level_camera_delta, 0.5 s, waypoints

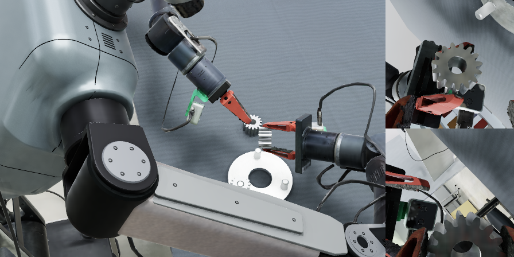R 153 931 650, -84 36 41, 4 79 -61, 42. L 109 909 688, 71 44 -56, 7 74 67, 58. Camera 1049, 0 81 59, 100 0 0

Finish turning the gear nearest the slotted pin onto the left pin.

R505491507496504508458 L502502495502501494501
